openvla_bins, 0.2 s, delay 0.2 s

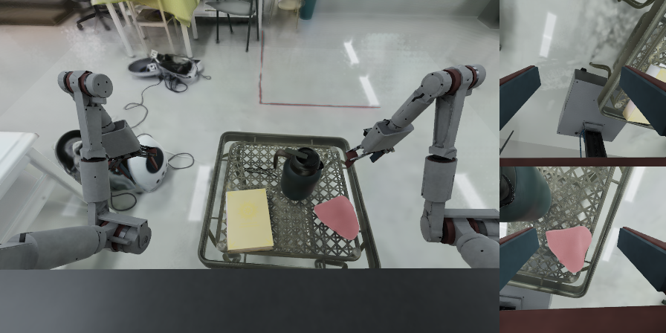R 349 -12 690, 0 45 89, 97 -21 11, 78. L -345 19 701, 8 61 79, 94 -30 14, 78. Base. Head 0 55. Camera 801, 0 -58 -82

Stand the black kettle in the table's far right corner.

98 111 139 115 118 101 255 151 144 134 121 113 92 255 128 128 128 128 128
